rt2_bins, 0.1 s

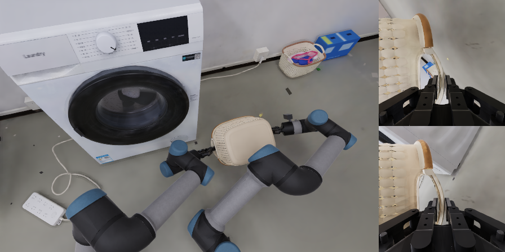R 502 -664 182, 25 93 -28, 49 -37 -79, 12. L 484 -353 183, 27 -90 -34, 45 43 -79, 12. Camera 78 -111 1196, 49 -14 -86, -28 -96 0

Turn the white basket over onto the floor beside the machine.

0 128 127 123 127 132 128 226 128 127 123 129 132 129 222
